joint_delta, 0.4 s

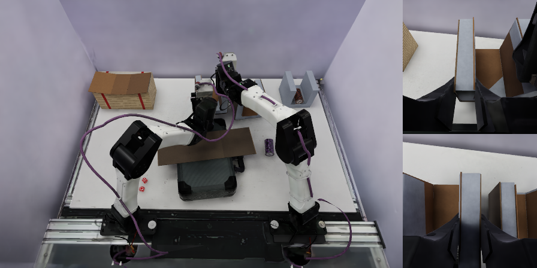R joints 30 121 106 -19 20 15, 529 -54 179, 83 10 -54, 10 -99 -2, 28. L joints -43 113 70 30 -48 -10, 467 42 171, 98 11 -15, 11 -99 1, 27. Camera -203 21 949, 54 2 -84, 0 -100 -2

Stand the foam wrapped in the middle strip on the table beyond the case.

R491580550466465520489 L520547514453545447490
